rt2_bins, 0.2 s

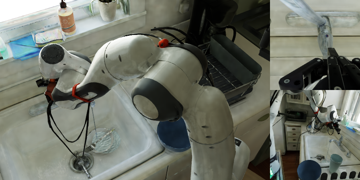R 737 27 198, 49 -17 -86, 32 95 0, 0. Camera -56 425 1071, 44 -51 -74, -76 -65 0

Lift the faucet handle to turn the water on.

0 132 127 129 128 128 128 254
